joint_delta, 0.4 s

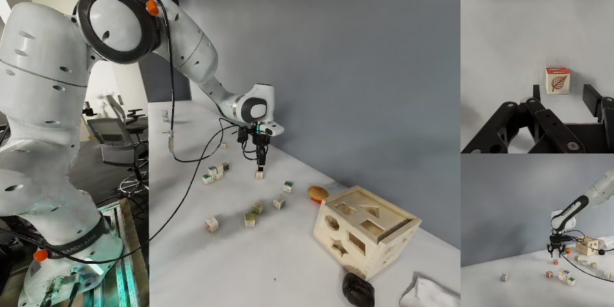R joints -10 27 7 -105 -6 132 39, 643 -50 59, -1 0 -100, 64 77 -1, 55. Camera 163 -496 450, 52 73 -45, 81 -59 -4

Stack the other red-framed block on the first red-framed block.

R502523498497494529500501
